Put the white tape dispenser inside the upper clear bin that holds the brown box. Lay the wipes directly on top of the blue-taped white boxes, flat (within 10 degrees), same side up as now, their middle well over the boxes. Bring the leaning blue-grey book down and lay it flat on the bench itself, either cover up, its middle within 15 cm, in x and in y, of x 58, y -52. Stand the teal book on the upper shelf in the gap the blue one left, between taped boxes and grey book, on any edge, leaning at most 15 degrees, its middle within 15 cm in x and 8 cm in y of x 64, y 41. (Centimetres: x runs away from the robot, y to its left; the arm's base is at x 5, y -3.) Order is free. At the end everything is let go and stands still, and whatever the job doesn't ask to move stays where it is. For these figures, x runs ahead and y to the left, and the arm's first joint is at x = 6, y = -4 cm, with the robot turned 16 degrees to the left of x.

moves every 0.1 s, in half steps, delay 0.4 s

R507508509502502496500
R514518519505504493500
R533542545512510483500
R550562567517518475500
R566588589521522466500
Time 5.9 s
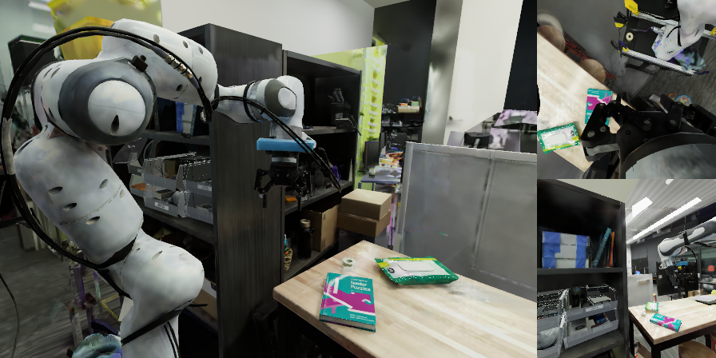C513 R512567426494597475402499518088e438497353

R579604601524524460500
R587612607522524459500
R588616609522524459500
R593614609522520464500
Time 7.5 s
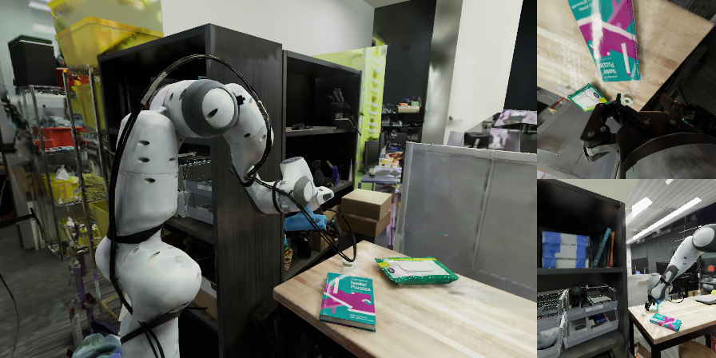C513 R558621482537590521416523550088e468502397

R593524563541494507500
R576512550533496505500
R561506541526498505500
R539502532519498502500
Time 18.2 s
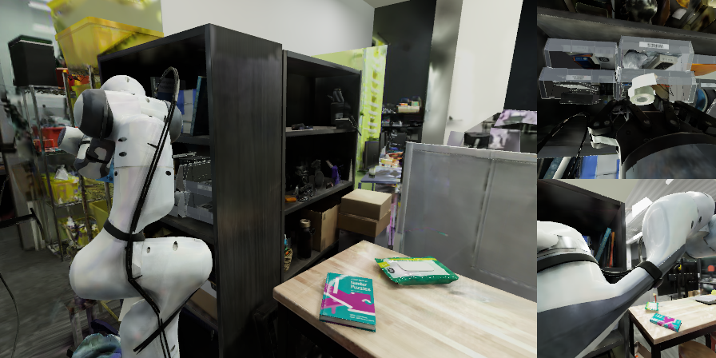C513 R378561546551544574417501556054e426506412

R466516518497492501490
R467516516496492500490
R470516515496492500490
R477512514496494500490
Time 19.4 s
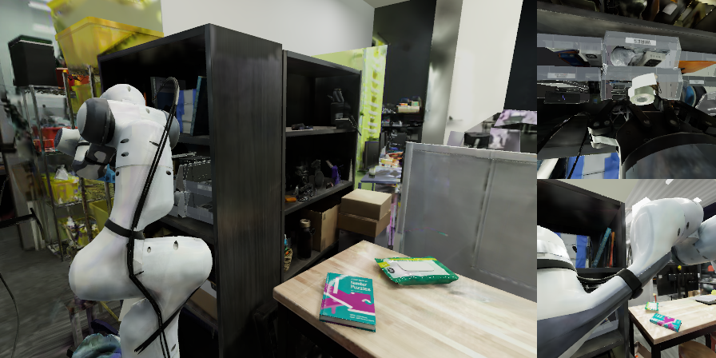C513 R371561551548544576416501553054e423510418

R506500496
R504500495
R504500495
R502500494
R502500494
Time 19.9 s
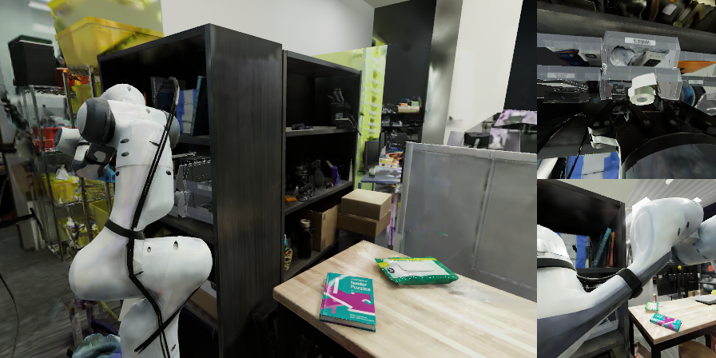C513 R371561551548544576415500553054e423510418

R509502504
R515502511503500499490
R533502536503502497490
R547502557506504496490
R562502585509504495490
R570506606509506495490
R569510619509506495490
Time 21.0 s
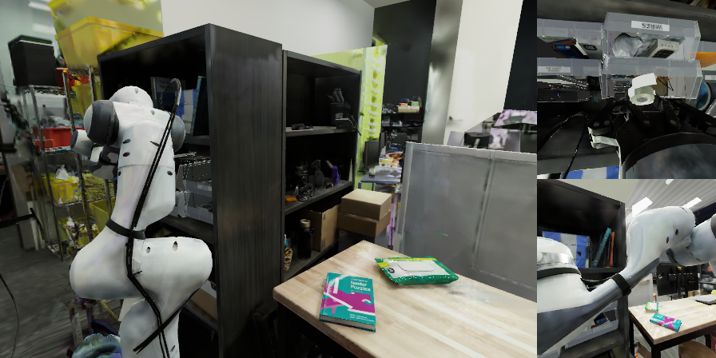C513 R385561563551540576417501556054e425512422

R522532570497502503490
R513530556496502505490
R508528547494502504490
R502522536496502505490
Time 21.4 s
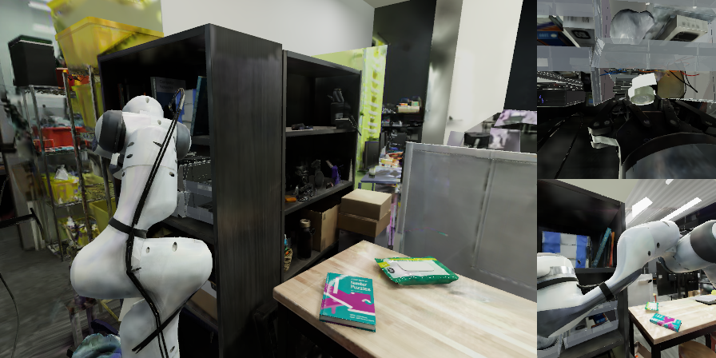C513 R394564576553539576418500557054e427518429

R497516527
R494514519
R493514517
R492514514497502501522
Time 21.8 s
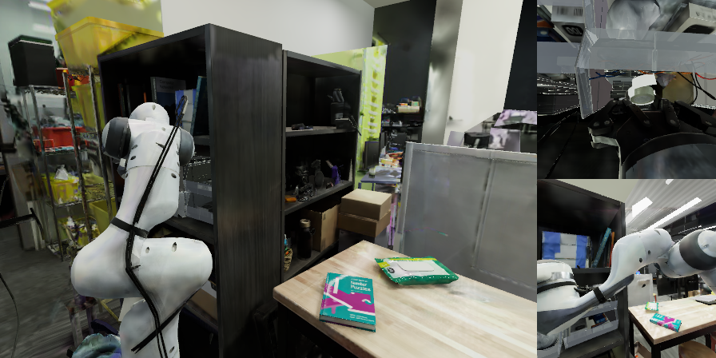C513 R398566581553541575418501557054e427521433

R493512512497500501522
R492508509500500500522
R496504505500500500516
R497498501500500500508
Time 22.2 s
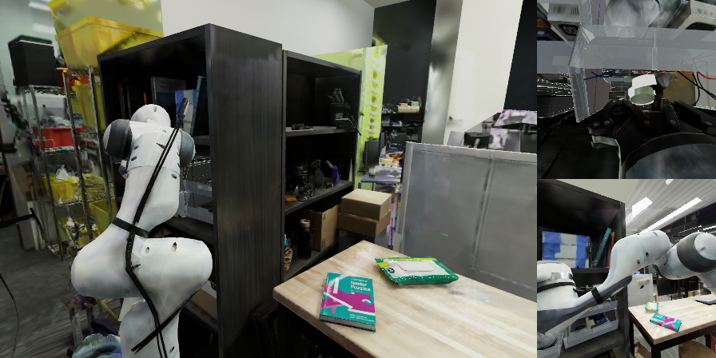C513 R398567583552542574418500557054e427523434

R500494500
R503494499
R503496497
R503498497
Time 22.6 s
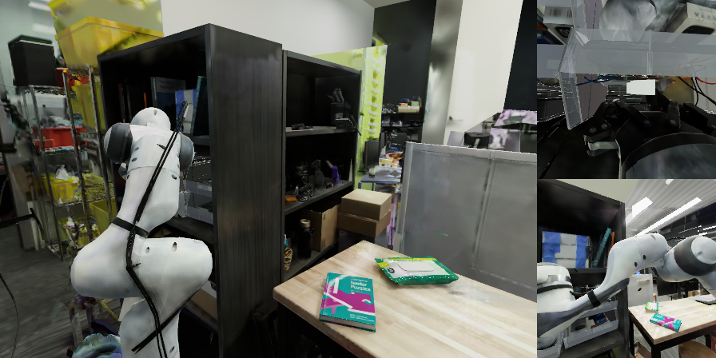C513 R397569584552543574418500557076e426525435

R502500496
R502500496
R502500496
R502500496
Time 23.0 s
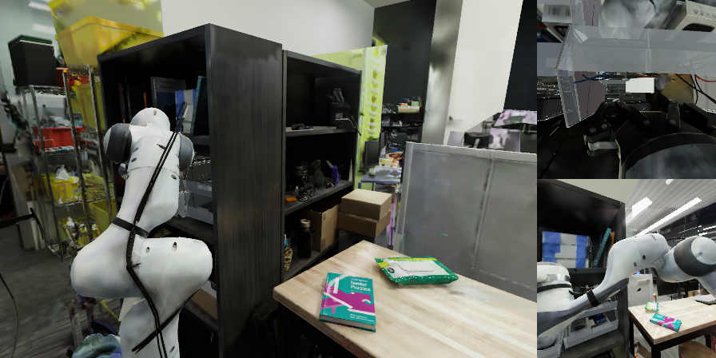C513 R397568584552543574418500557076e426525435

R502500496
R502500496
R502500496
R502500496
R502500496
R502500496
R502500496
R502500496
R502500496
R502498496
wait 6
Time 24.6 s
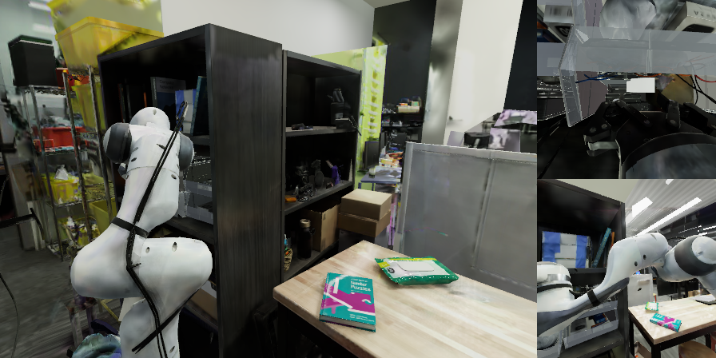C513 R397568584552543574418501557076e426525435

R498496499503502499500
R497490497505502498500
R488478486511502494500
R479464474515502491500
R459456448518502488500
R447452425519502486500
R431456397516504487500
R424460378515504491500
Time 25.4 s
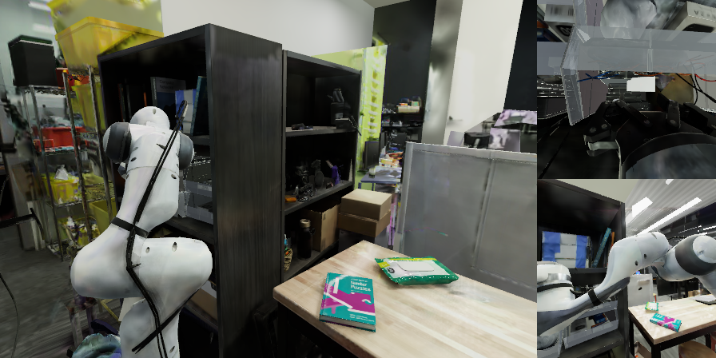C513 R396567583552541575418500557076e425523433

R428454367514506493494
R437448367513508495494
R472428373511512500489
R499412380511516505494
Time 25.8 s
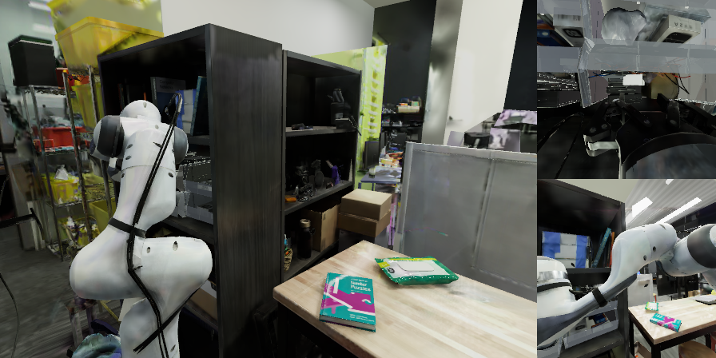C513 R385563572553535577417501556076e423518427

R539388388511518509489
R567374394512520512495
R588370396515518511491
R600372397518516508500
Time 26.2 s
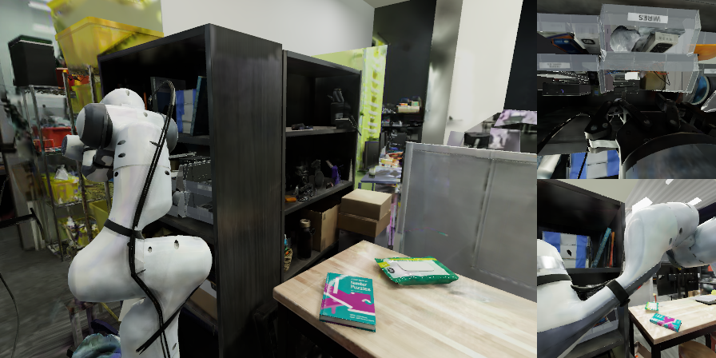C513 R377555554555532577419499559063e422510417

R610382395524512506500
R613390394527512503500
R614394396534510502500
R612394400537510500500
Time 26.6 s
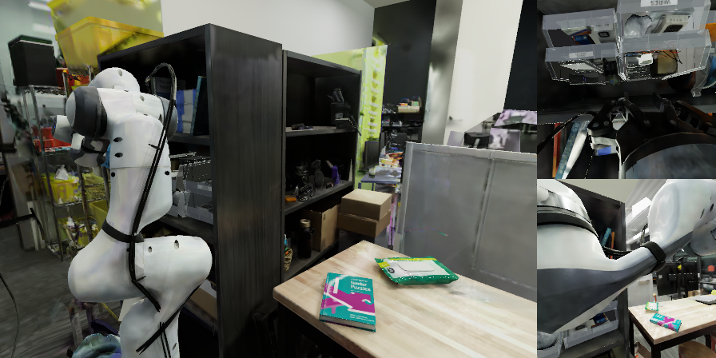C513 R388536541560531574424492565054e427502403

R614390407542508498500
R612382415545508497500
R602388428542508494500
R592394437539506495500
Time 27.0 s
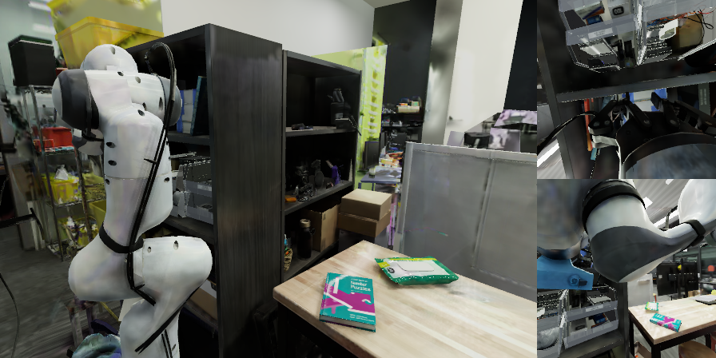C513 R405520527565523572430482569053e435496384

R565414456530504495500
R542432472524500495500
R516454487517498496500
R498466499513498495500
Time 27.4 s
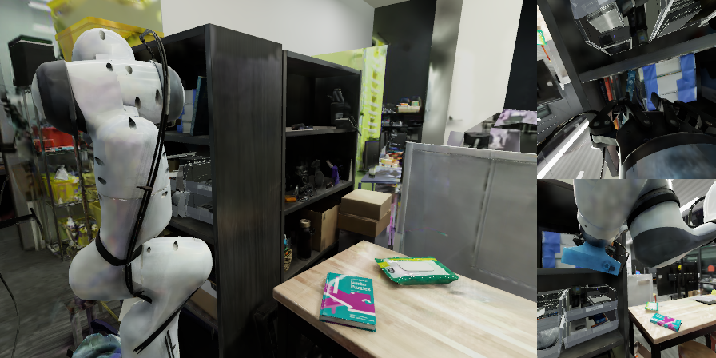C513 R423505515570509571434470569053e441495368

R489474506510498496500
R486476512510496496500
R484474513510496498500
R484474513510498498500
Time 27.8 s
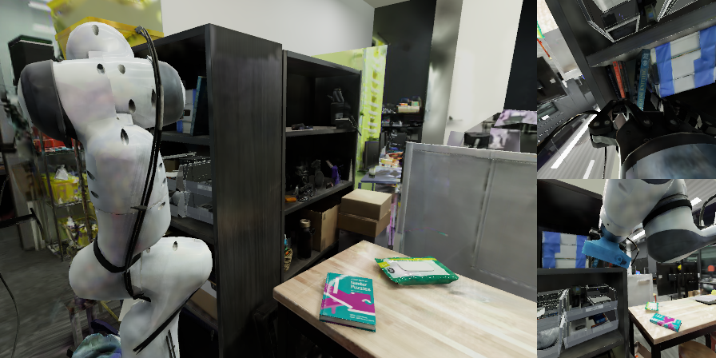C513 R430499510571504570435466568053e443496360

R487478510507498499500
R489482511
R490486509
R494490508
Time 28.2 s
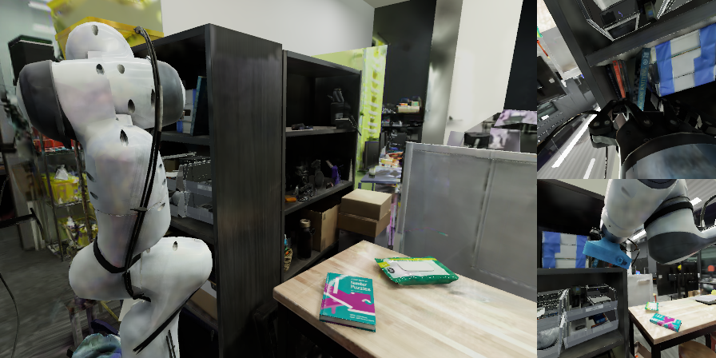C513 R430499510571502571434465567053e443496359

R496496509
R497500507
R498504506
hold
